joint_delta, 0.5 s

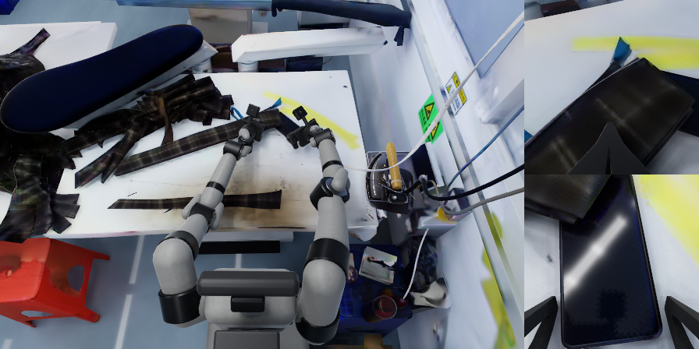R joints -63 8 -49 -22 39 19 -36, 680 -157 13, 54 42 -73, 61 -79 0, 89. L joints -33 -6 -15 -61 10 24 -7, 720 1 40, 83 -38 -40, -42 -91 -1, 0. Camera -109 -29 1057, 49 1 -87, 1 -100 0

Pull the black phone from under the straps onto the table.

R494501477505526496500483 L499499501504498497500500
